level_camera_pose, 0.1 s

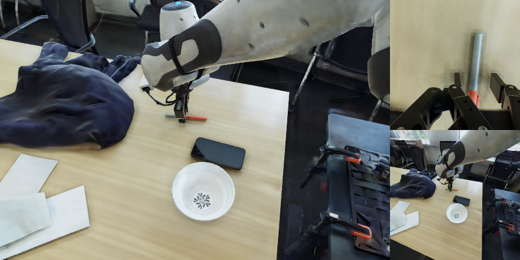R -39 562 558, 0 100 0, 13 0 99, 44. Camera 578, 0 75 66, 100 0 0
R490641390500600500513500599044

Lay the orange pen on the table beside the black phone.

R490641390500600500513500599005
